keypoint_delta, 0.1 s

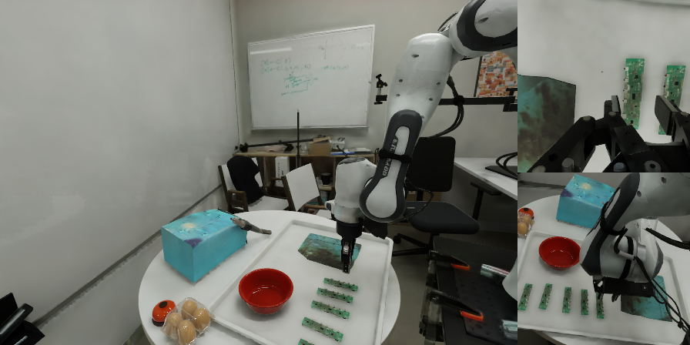R 255 508 680, 1 100 0, -43 0 -90, 41. Camera 590, -1 27 96, 100 5 0

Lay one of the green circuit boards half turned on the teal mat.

R492508497497501496499501505
